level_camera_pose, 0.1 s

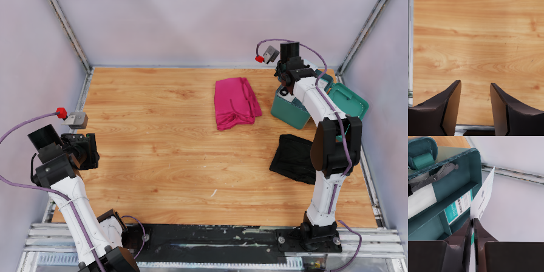R 346 776 714, 33 57 75, 42 -80 42, 2. L -354 771 379, -2 70 71, 100 1 2, 37. Camera 979, -1 87 50, 100 1 0
R587694429533557575542420542002 L411693345498570571600501502037

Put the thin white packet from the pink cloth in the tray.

R586697430532558575540420545000
